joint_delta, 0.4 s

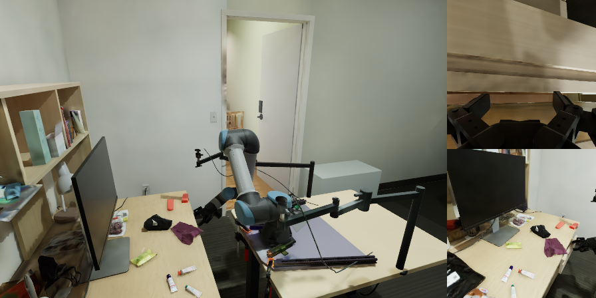R joints -271 -38 115 -130 -32 48, 339 -424 -93, 86 31 -41, -34 94 0, 85. Camera 556 931 813, -27 -91 -30, -96 29 0

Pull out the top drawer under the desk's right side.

R466491508541476454500
